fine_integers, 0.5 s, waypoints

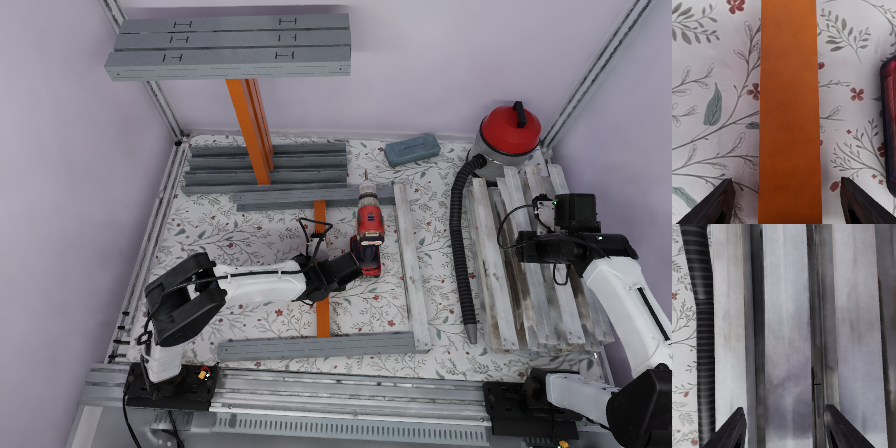R 308 -397 158, 46 -3 -89, 1 -100 4, 57. L 273 79 25, 51 2 -86, 10 -99 3, 71. Camera -99 15 955, 49 3 -87, 5 -100 -1
30799,-39739,15809,30193,352,7377,5660,27348,7876,2525,30174,1598,8354,7128

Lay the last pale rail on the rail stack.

29653,-34888,21263,30362,558,6790,6428,27313,7928,2375,30189,1561,8364,6906
